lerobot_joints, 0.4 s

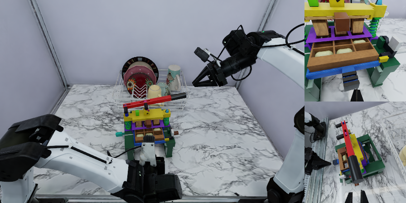R joints 17 102 109 -75 -53 -46, 319 -159 316, -3 83 -56, 96 -13 -24, 9. L joints -90 114 70 -22 -68 -71, 158 1 116, 93 -14 -33, -12 -99 9, 0. Camera -186 11 652, 77 -1 -64, 0 -100 2
{"right_j1.pos": 17.3, "right_j2.pos": 102.4, "right_j3.pos": 109.0, "right_j4.pos": -75.1, "right_j5.pos": -52.8, "right_j6.pos": -46.5, "right_grip.pos": 10, "left_j1.pos": -90.1, "left_j2.pos": 114.4, "left_j3.pos": 69.6, "left_j4.pos": -22.0, "left_j5.pos": -68.1, "left_j6.pos": -70.9, "left_grip.pos": 0}

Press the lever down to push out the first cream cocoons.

{"right_j1.pos": 23.3, "right_j2.pos": 108.8, "right_j3.pos": 117.8, "right_j4.pos": -79.8, "right_j5.pos": -47.5, "right_j6.pos": -62.0, "right_grip.pos": 10, "left_j1.pos": -90.1, "left_j2.pos": 114.4, "left_j3.pos": 69.6, "left_j4.pos": -22.0, "left_j5.pos": -68.1, "left_j6.pos": -70.9, "left_grip.pos": 0}
